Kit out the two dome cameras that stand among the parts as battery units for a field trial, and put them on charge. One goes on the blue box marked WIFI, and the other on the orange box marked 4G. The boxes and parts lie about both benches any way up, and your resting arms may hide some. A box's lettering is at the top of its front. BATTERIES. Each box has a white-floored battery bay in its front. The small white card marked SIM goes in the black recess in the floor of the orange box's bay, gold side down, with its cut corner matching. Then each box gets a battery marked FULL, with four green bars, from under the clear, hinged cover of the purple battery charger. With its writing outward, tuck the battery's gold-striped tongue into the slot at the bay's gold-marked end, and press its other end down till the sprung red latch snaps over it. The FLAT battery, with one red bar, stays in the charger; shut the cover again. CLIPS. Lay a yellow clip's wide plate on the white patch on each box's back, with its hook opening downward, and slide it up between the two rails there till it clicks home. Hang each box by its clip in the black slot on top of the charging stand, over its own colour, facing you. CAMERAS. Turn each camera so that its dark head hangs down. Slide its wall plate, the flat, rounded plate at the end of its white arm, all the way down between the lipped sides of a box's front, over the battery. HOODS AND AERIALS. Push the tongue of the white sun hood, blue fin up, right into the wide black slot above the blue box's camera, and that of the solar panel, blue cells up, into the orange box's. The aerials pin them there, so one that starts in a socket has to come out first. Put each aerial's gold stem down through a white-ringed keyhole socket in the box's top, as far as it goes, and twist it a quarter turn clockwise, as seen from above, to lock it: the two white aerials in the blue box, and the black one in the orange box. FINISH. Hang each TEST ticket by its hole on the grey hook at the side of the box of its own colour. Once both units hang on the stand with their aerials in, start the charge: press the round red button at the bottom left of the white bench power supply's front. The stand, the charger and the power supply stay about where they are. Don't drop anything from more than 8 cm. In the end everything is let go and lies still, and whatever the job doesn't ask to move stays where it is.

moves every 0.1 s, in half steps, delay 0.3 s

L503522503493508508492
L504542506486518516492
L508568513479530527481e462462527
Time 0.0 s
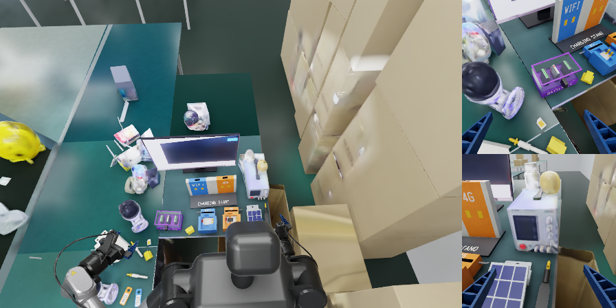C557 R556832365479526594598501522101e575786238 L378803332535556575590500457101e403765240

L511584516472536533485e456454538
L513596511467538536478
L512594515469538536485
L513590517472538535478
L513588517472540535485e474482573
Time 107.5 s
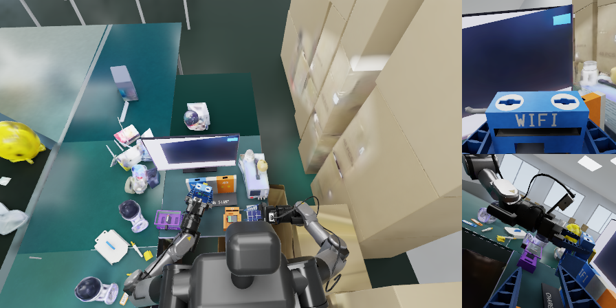C557 R518806358400496495497451587042e606775307 L464801397525494597596510476084e412785276

L474498534493472489490
Re504492506 L491496516499488497490
Re504492506 L501496504
hold
hold
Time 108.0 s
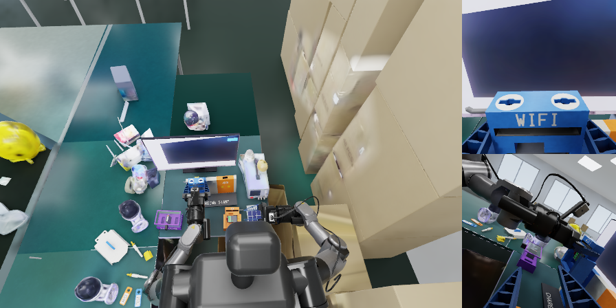C557 R518805358400496495498451587042e606775307 L454803407492501600600500508084e428794279

hold
hold
hold
hold
hold
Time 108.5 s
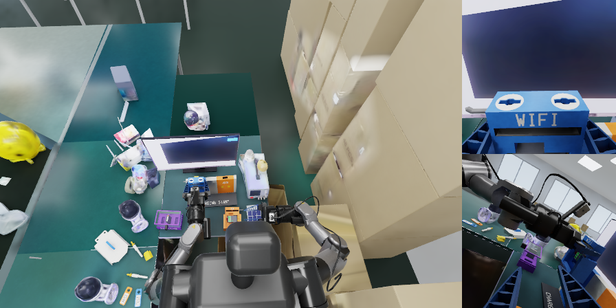C557 R518806358400496495497451587042e607774308 L454803407492500600600500508084e428795279

hold
L501502503
L500504506
L497506508
L496504507
L496504507
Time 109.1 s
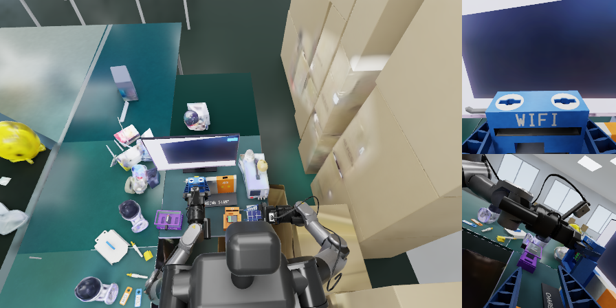C557 R518806358400496495497451587042e607774308 L454803407492500600600500508084e428795279

L496506505
L499508504
L497508501
L497506501
L497508501
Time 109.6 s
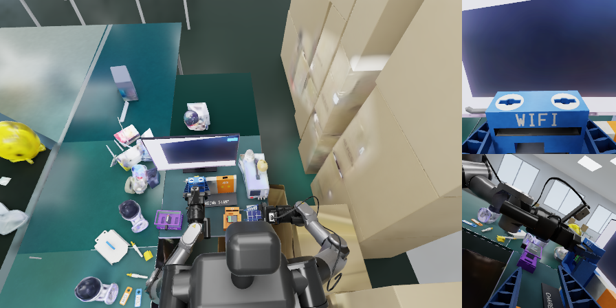C557 R518806358400496495497451587042e607774308 L454805408492500600600500508084e429795280

L497510501
L497510501
L497510501
L498510499
L500510500
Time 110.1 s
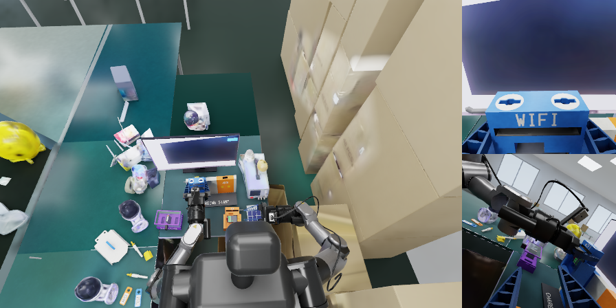C557 R518806358400496495497451587042e607774308 L454807409492500600600500508084e430795280

L500510500
L500512500
L500514500
L500516500
L500514500
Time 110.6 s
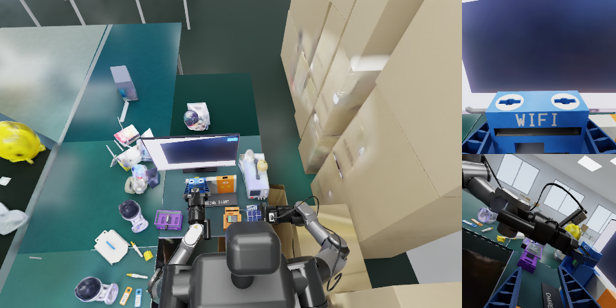C557 R518806358400496495497451587042e607774308 L454808409492500600600500508084e430795280

L502512501
L503512499
L503512499
L502512501
L502514501
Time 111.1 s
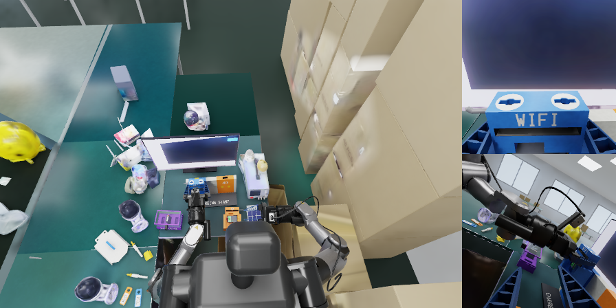C557 R518806358400496495497451587042e607774308 L453811409492500600600500508084e431796280

L503512499
L503512499
L500512500
L500512500
L501510498
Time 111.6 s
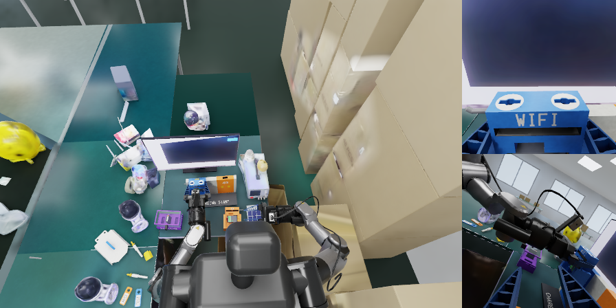C557 R518806358400496495497451587042e607774308 L453813409492500600600500508084e431796280

L501508498
L500510500
L500512500
L501510498
L501508498
